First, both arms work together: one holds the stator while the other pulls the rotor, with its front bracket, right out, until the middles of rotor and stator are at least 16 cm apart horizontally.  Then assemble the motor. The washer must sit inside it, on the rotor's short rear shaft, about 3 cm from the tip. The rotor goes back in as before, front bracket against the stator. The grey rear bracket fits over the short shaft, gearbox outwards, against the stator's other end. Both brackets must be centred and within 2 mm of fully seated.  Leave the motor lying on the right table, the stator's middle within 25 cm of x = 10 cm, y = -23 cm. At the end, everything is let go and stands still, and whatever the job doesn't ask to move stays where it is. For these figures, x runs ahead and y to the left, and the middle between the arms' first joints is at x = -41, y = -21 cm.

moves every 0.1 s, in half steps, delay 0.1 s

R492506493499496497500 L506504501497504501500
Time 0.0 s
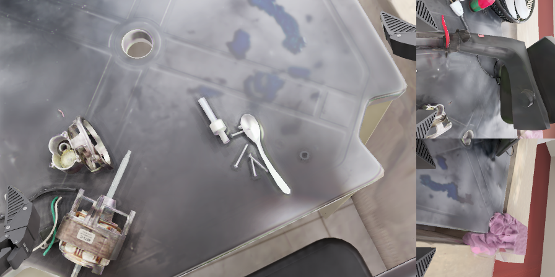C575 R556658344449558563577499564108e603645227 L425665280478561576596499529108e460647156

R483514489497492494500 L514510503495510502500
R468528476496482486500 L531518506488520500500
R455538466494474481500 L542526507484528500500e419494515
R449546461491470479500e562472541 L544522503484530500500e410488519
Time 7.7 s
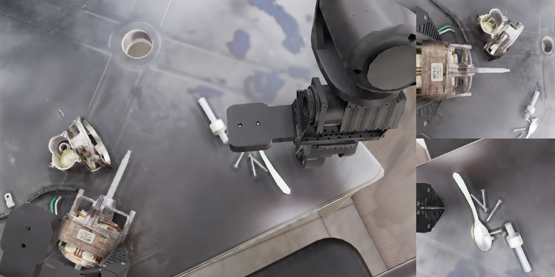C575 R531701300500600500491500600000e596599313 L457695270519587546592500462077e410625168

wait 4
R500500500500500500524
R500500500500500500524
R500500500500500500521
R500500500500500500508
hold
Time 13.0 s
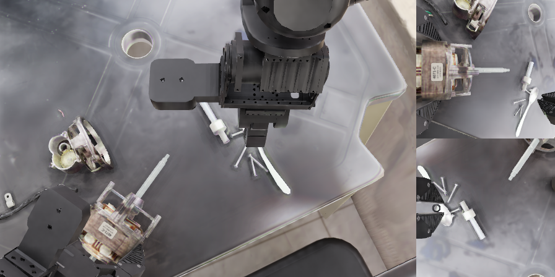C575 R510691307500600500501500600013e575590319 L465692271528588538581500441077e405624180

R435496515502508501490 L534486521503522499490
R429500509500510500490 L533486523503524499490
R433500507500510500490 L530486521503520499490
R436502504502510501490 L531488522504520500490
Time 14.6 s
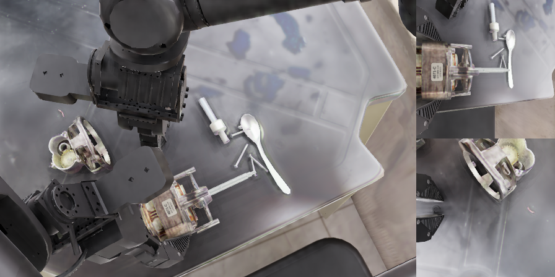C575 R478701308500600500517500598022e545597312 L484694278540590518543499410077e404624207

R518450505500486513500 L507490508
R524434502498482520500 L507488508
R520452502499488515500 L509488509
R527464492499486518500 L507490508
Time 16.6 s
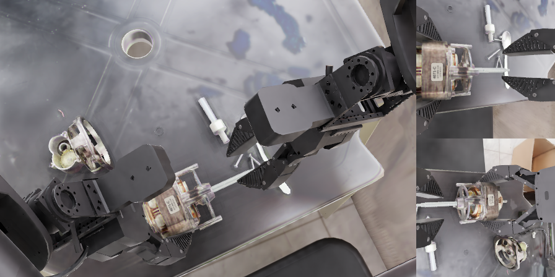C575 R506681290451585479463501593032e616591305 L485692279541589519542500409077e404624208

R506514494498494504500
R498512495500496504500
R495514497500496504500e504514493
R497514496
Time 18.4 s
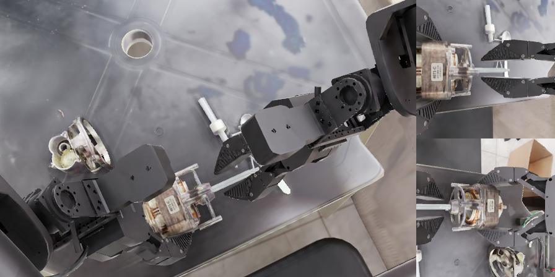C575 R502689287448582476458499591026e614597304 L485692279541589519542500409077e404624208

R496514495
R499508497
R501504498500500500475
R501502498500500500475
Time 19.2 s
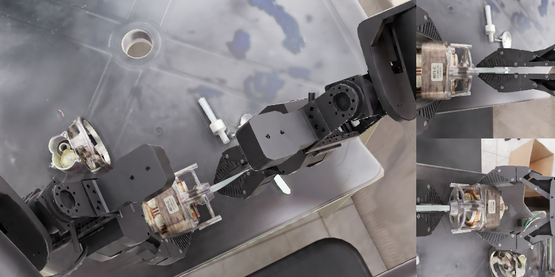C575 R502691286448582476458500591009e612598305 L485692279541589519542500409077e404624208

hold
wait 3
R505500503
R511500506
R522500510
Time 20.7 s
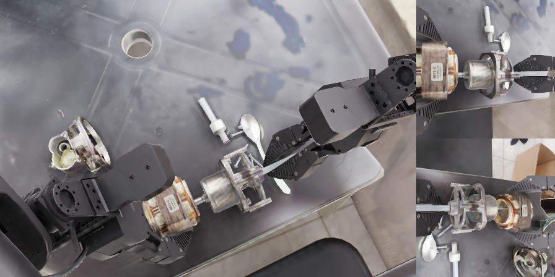C575 R520691293449582475458502591009e626591295 L485692279541589520542500409077e404623208

R541474525495500509493
R545462518491498513493
R550468525493502512493
R544468519492502511493 L501504498
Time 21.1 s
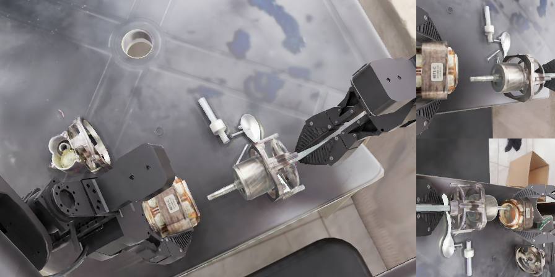C575 R530687297445578470457504590009e633587288 L485692279541589519542500409077e404623208

R535466510490500510493 L501506498
R528470511492500510493 L502506501
R520474509494500511493 L502506501
R515478506495500509493 L504504502
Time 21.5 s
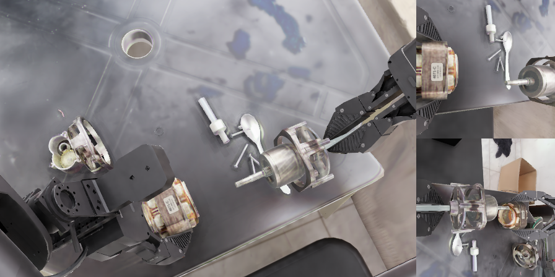C575 R538681299440573465457507590009e637584282 L484693279541589519542500409077e404624208

R513482505496500507493 L504504500
R509482505496500507493 L504504500
R507484504497500505493 L503506499
R507484504497500505493 L504506500
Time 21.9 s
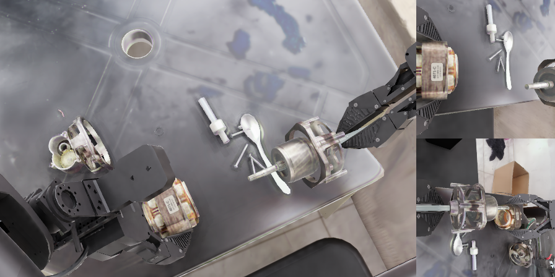C575 R541679299438569463457509590009e638583281 L484694279541589519542500409077e404624208

R505484503 L503504499
R501490503 L503508499501500498490
R497492501 L504510500
R495492502 L501510498
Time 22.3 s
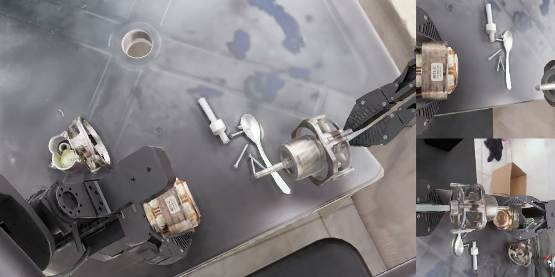C575 R542678299437568462457510590009e639582280 L485695279542589519542500409077e404624207

R495492502
R495492502
R493492501
R496494500
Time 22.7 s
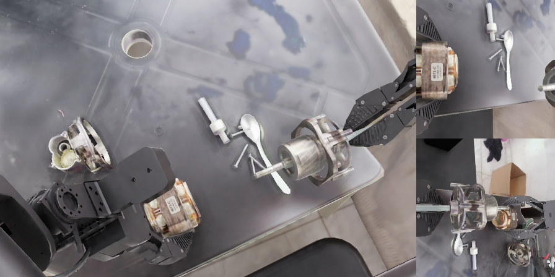C575 R542678299437568462457510590009e639582280 L485695279542589520542500409077e405624207

R497496501
hold
hold
hold
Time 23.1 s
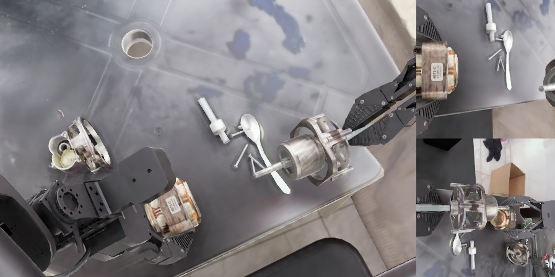C575 R542677300437568462456509590009e639582280 L485695279542589520542500409077e405624207

hold
L498502499500498500522
L498502499500498500522
L499502497498500499519
L498500499498500499509
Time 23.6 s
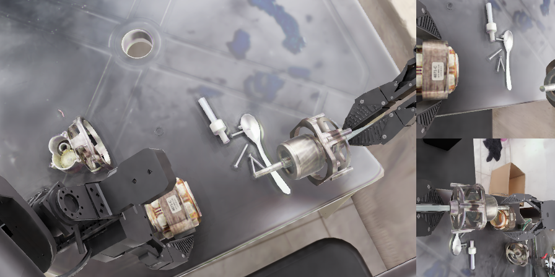C575 R542677300437568462456509589009e639582280 L485696279542588520542500409092e405625207

hold
hold
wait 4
L498486499
L496472498
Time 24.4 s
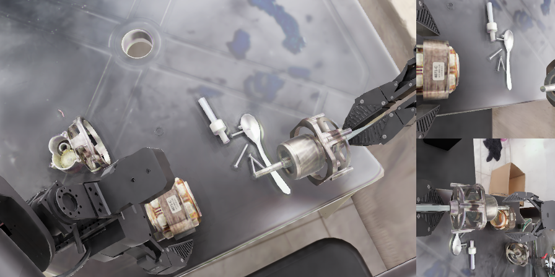C575 R542677300437568462456509590009e639582280 L485695279542588519542500409098e404624207

L493442501
L489422499
L486422522503500504491
L483434539502500505491
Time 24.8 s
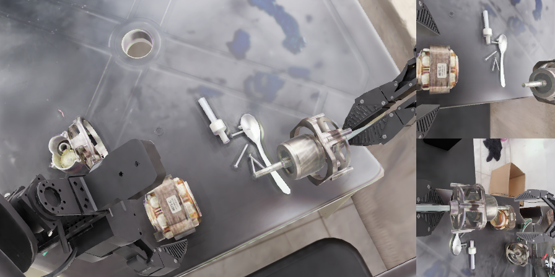C575 R542677300437568462456509590009e639582280 L483684279542589519543499410097e403621208

L485460560499502506470
L481482572498500508474
L482496566498500508481
L483502564497500510471
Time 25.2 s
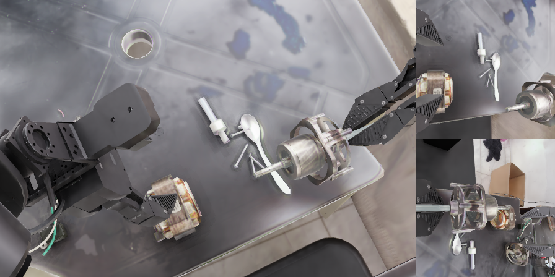C575 R542677300437568462456509590009e639582280 L480677290538591518542500409070e404617219

L485508569494500511477
L490506560495500509483
L490524552493500517483
L495542547489500524487
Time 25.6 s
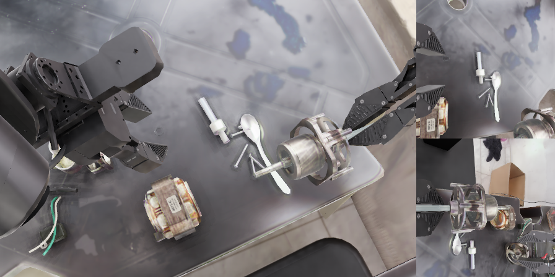C575 R542677300437568462456509590009e639582280 L477679303532594515542500409045e408614232

L503556531487500527483
L500556516488500526488
L503550506489500521493
L499540506491500516495
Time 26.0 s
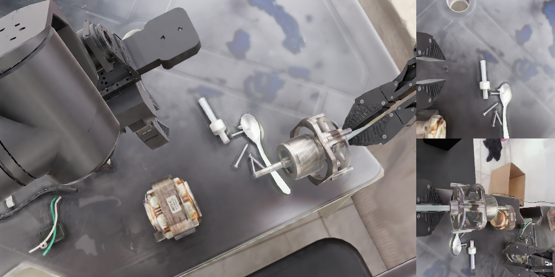C575 R542677300437568462456509590009e639582280 L478688308515599507542500409028e418611245

L498532504495500513500e529488530
L497528501496500511500e523488524
L499520502497500510500
L499518502495500509500
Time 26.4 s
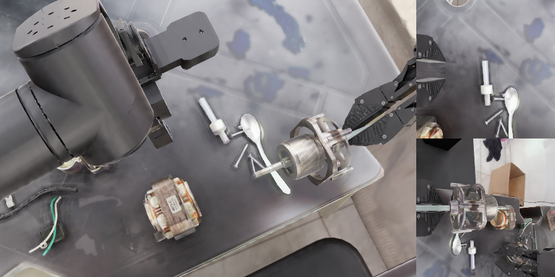C575 R542677300437568462456509590009e639582280 L478694309507600503543500409024e424610251

L500514500496500507500
L497512501497500505500
L497516501497500505500
L500516500497502505500
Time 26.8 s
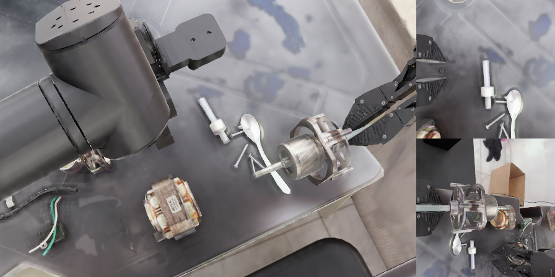C575 R542677300437568462456509590009e639582280 L477697309503600501543499410024e427610253

L503510499
L500504500
hold
hold
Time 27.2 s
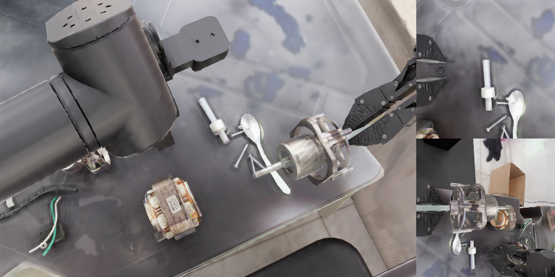C575 R542677300437568462456509590009e639582280 L477699309501600500542499409024e429610254

hold
L502506501
L502512501
L501516498
L502514496
L502510496
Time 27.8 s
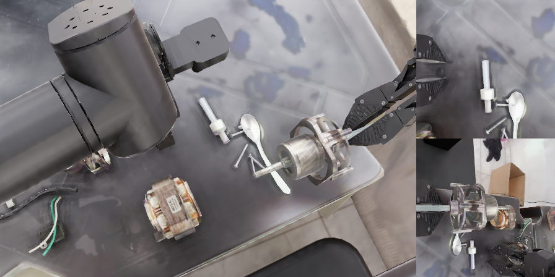C575 R542677300437568462456509590009e639582280 L477701309501600500542499409024e429611254

L501508498
L501508498
L501506498
L501506498e502492505
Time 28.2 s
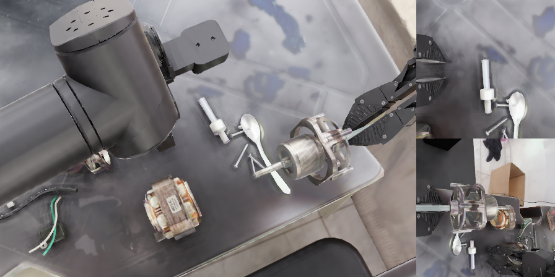C575 R542677300437568462456509590009e639582280 L477702309501600500542499409024e429611254

L501508498e502492505
L500500500
hold
hold
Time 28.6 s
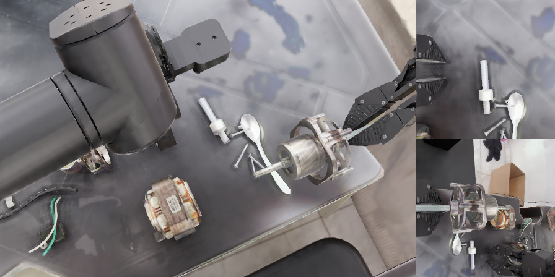C575 R542677300437568462456509590009e639582280 L478702310501600500542500409024e429610255

hold
L500500500500500500476
L500500500500500500476
L501502498500500500483
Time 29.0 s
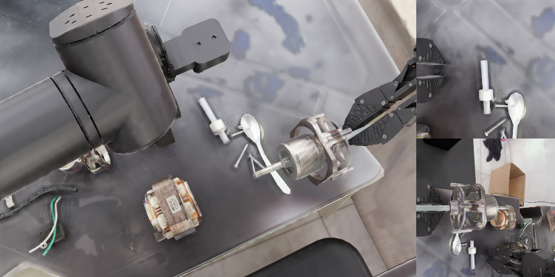C575 R542677300437568462456509590009e639582280 L478701310501600500542500409015e429610255

L501502498500500500487
L500502500500500500487
L500502500500500500487
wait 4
L501494498502500496490
L501488498
L502474501506500489490
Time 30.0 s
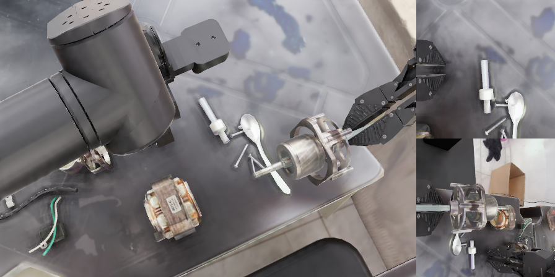C575 R542677300437568462456509590009e639582280 L478701309502600500542500409013e428610254

L504462500506500485490
L501456498508498481490
L507456495510500478490
L507458492512500477490
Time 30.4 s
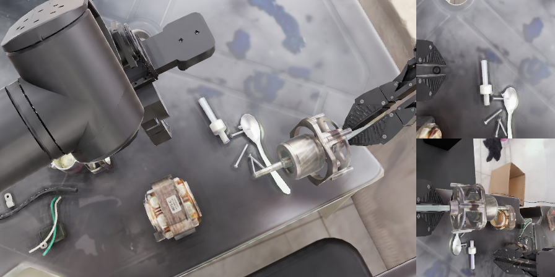C575 R542677300437568462456509590009e639582280 L478694309512599505542499409013e421609249

L508460490512500477490
L511458488512500474490e451496448
L508458489512500474490e452494446
L502458492512500477490
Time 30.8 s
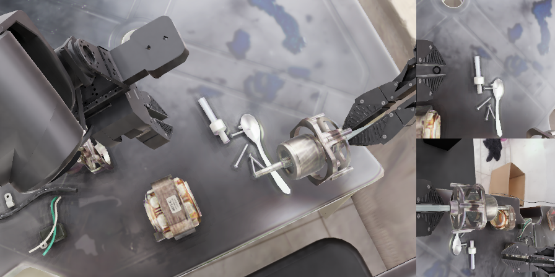C575 R542677300437568462456509590009e639582280 L480685306531594513542499409013e410609237

L505458491512500477490
L507460488511500476490
L506458489511500476490
L508464486512500477490
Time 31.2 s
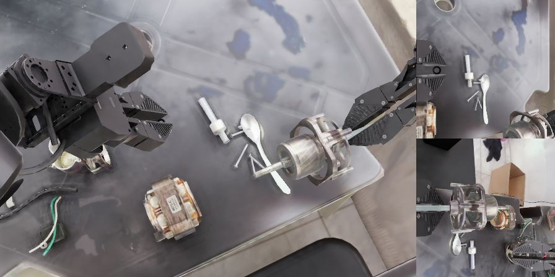C575 R542677300437568462456509590009e639582280 L481677305544588520542499409013e404609227

L511468483512500477490
L517480477511500476490
L521486475511500476490
L522492469511500476490
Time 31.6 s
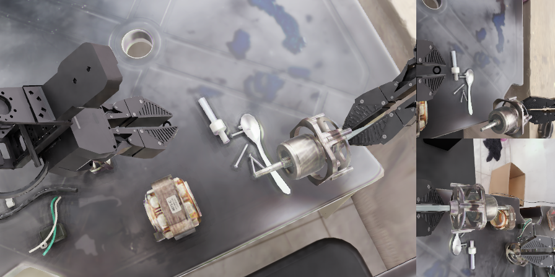C575 R542677300437568462456509590009e639582280 L483672302558577527542500409013e400611216

L523492470511500476490
L523494470509500475490
L523494470509500475490
L522494469510498478490
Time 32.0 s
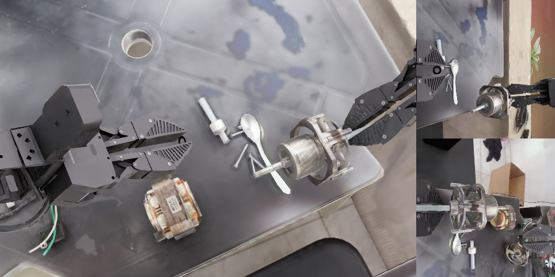C575 R542677300437568462456509590009e639582280 L489669296571563532541500409013e398613205

L521496470510498478490
L524494468510500478490e508520456
L522498469510500478490e510522460
L522496469509500475490
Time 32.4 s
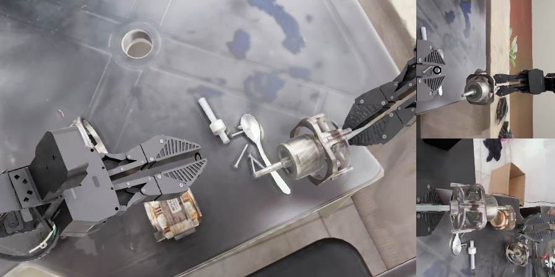C575 R542677300437568462456509590009e639582280 L494667290580548537542500409013e399616197

L521498470508498477490
L521500470510498478490
L521498470510500478490
L511502481505500487490
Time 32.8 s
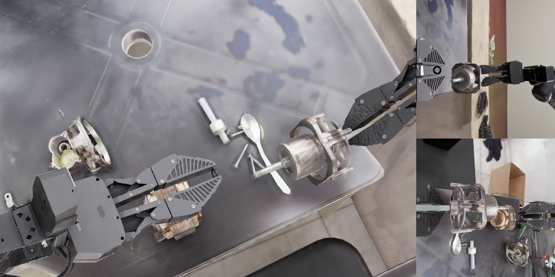C575 R542677300437568462456509590009e639582280 L498665285586531540542500409013e401620191

L515502485503500490490
L517498489506500489490
L517502489503500490490
L514506496
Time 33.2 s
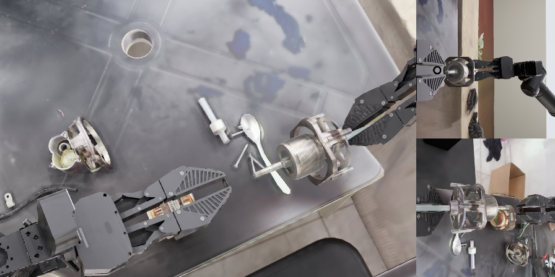C575 R542677300437568462456509590009e639582280 L501665282589522541542500409013e402623190

L512504502
L514504503
L512504502
L510504503
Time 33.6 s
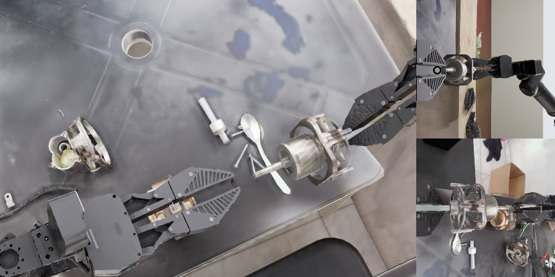C575 R542677300437567462456509590009e639582280 L504665282589521541542499409013e404624191

L509504505
L505502503
hold
hold
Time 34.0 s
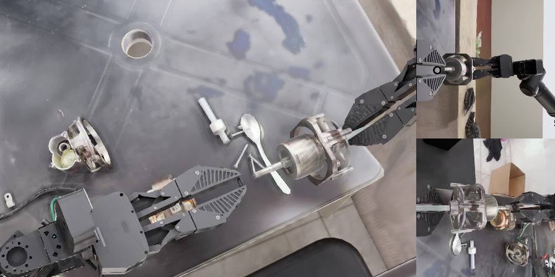C575 R542677300437567462456509590009e639582280 L505666283589521541542499409013e404626191

hold
L504502505
L511502508
L515502510
L513502509
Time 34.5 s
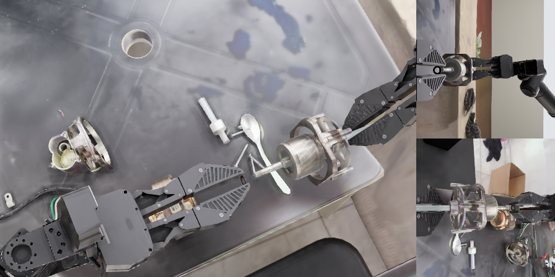C575 R542677300437567462456509590009e639582280 L507666284589521541542499409013e405626192

L508502507
L509502505
L511504506
L511504504
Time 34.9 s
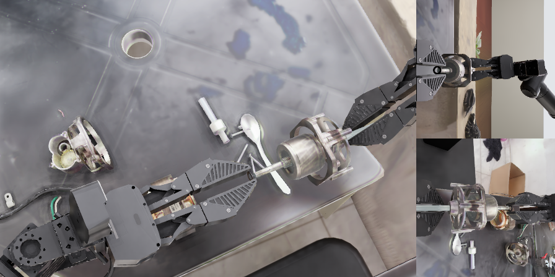C575 R542677300437567462456509590009e639582280 L509666285589521541542499409013e406628194

L509504505
L505502503
hold
hold
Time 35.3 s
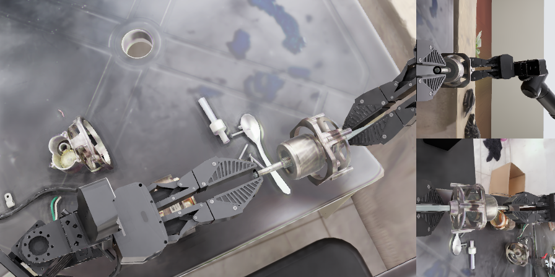C575 R542677300437568462456509590009e639582280 L510667286589521541542499409013e407629195

hold
L504500502
L507502504
L517504507
L522506510
L522504510
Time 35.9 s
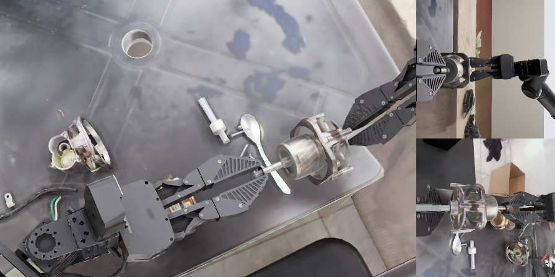C575 R542677300437568462456509590009e639582280 L512667287589521541542499409013e408630196

L519506511
L514504508
L509502505
L504502502501500498514
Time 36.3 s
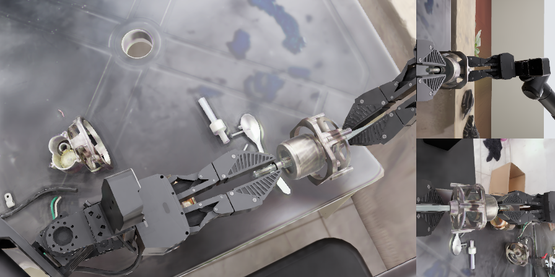C575 R542677300437568462456509590009e639582280 L516668288589521541542499409013e409632198

L500502500501500498513
L500502500500500500511
L501502498500500500505
hold
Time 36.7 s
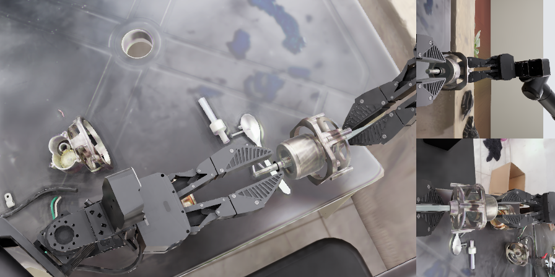C575 R542677300437568462456509590009e639582280 L516668289589520541542500409024e410632198

hold
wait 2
L489496494
L478494490
L454490484498500504508
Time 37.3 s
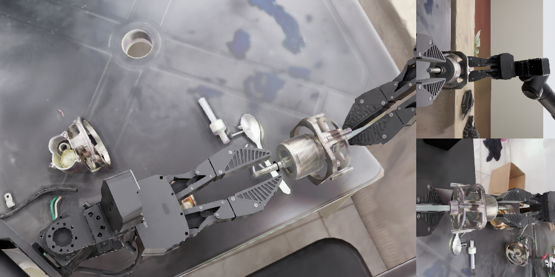C575 R542677300437568462456509590009e639582280 L515668288589520541542500409025e409631197

L440486481496500507508
L430488491492500519506
L429488500490500526500
R491502500502498496493 L432482508490500531500
